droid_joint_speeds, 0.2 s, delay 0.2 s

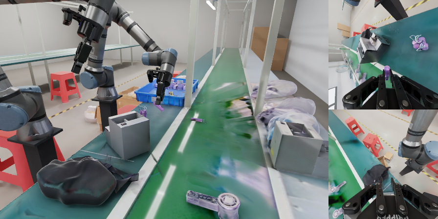R joints -60 -75 -100 -120 74 167, 330 -350 349, -21 -44 -87, -74 65 -15, 31. L joints -91 -107 -115 -48 45 170, 514 -28 141, 0 -71 -71, -15 70 -70, 17. Camera 835 -917 477, -29 89 -36, 95 31 1

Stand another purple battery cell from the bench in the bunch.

[0.00, 0.00, 0.00, 0.00, 0.00, 0.00, 0.64, 0.09, 0.13, -0.14, 0.02, -0.16, -0.55, 1.00]
